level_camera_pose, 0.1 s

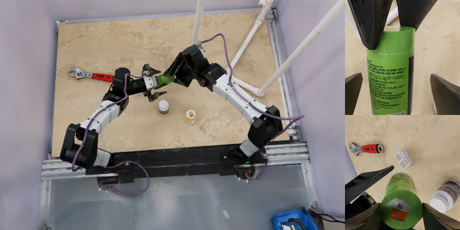R -11 1003 449, -52 73 44, 70 66 -26, 49. L -53 1045 440, 91 24 34, 29 22 -93, 86. Camera 1215, -1 96 27, 100 1 0
R497751362448573544570566474049 L487761360591524534529522407086

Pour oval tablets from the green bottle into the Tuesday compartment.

R497751362448573544570566474005 L489760363590523536531523408074
